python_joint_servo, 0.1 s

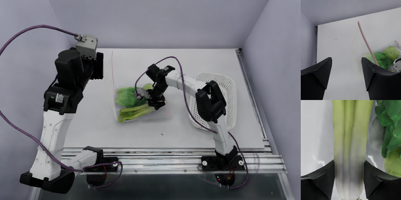R joints 41 127 105 -62 -28 -70, 303 23 57, -24 41 -88, 92 39 -7, 45. L joints -14 59 86 -45 -9 6, 296 264 412, 95 -8 -30, -12 -98 -14, 55. Camera -196 51 972, 50 -1 -86, -1 -100 0
right.servo_j([0.710, 2.221, 1.835, -1.080, -0.484, -1.220])
right.gripper.move(0.045)
left.servo_j([-0.251, 1.032, 1.506, -0.777, -0.164, 0.101])
left.gripper.move(0.055)

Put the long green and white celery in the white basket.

right.servo_j([0.639, 2.119, 1.946, -1.253, -0.520, -1.271])
right.gripper.move(0.000)
left.gripper.move(0.056)
